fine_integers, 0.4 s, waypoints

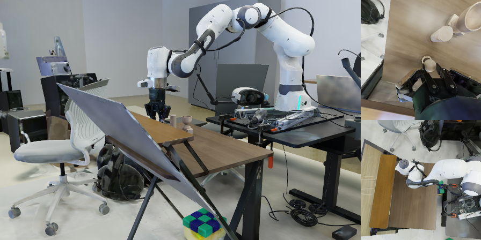R 714 -144 62, 1 -1 -100, -38 92 -1, 41. Camera 1327 1075 391, -50 -83 -22, -86 52 0
71410,-14449,6175,-6100,30749,-103,4076

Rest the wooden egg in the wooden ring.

71531,-15034,5946,-6283,30790,-44,23
